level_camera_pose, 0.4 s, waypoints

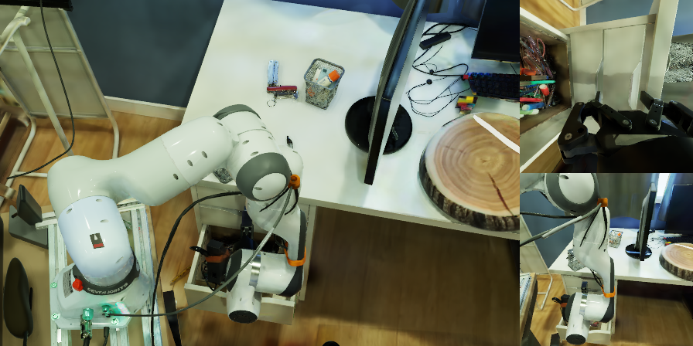R -33 1569 901, 3 29 96, 1 -96 29, 88. Camera 1476, 0 83 56, 100 0 0
R492892475503529596501404529088

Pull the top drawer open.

R493897483506521598502402521088
